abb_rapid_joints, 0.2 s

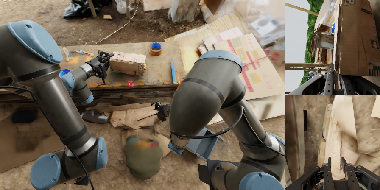R joints -33 -144 -137 37 93 123, 358 -34 108, 20 37 -91, -87 -36 -34, 30. L joints -67 -132 -131 54 40 102, 619 269 368, 80 -50 -32, -38 -1 -93, 12. Camera 93 17 1014, 39 6 -92, 8 -100 -3
T_ROB_R: MoveAbsJ [-32.7,-144.2,-136.8,37.5,92.8,122.8], vmax, fine, tool0;
T_ROB_R: g_MoveTo 29.9;
T_ROB_L: MoveAbsJ [-66.9,-132.3,-131.1,54.2,39.9,101.7], vmax, fine, tool0;
T_ROB_L: g_MoveTo 12.0;

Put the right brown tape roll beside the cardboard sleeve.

T_ROB_R: MoveAbsJ [-33.6,-132.3,-139.7,27.8,93.3,121.2], vmax, fine, tool0;
T_ROB_R: g_MoveTo 35.2;
T_ROB_L: MoveAbsJ [-65.7,-139.7,-129.9,70.6,37.5,97.7], vmax, fine, tool0;
T_ROB_L: g_MoveTo 12.3;
